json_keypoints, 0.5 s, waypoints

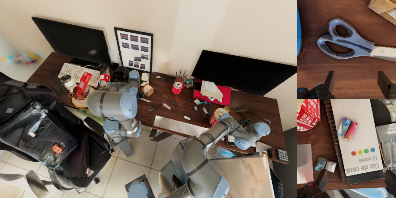R 807 -227 98, 11 10 -99, 71 -70 1, 87. L 278 443 54, -4 -5 -100, 77 -63 0, 67. Camera 77 -209 1194, 22 45 -86, 90 -45 0
{"right": {"points": [793.7, -239.1, 216.5, 769.1, -189.1, 97.5, 845.5, -264.3, 98.3]}, "left": {"points": [283.0, 449.8, 173.4, 311.5, 415.8, 53.8, 244.5, 470.7, 53.6]}}

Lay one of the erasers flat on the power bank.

{"right": {"points": [796.5, -283.7, 152.8, 759.7, -241.3, 33.9, 850.4, -298.8, 33.8]}, "left": {"points": [283.1, 449.8, 173.4, 311.3, 415.8, 53.8, 244.7, 470.5, 53.6]}}
